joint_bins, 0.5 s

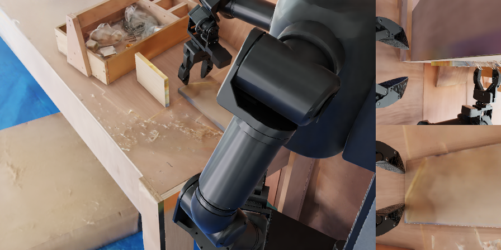R joints -31 -16 0 -63 109 -71 59, 483 -310 15, 16 -7 -98, 40 92 0, 60. L joints -19 21 -109 -62 124 -17 -54, 136 -120 10, 31 -95 -1, 0 -1 100, 55. Camera -168 754 1037, 38 -60 -70, -84 -54 0

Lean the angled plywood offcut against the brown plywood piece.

151 122 135 100 94 137 153 167 128 128 128 128 128 128 128 154
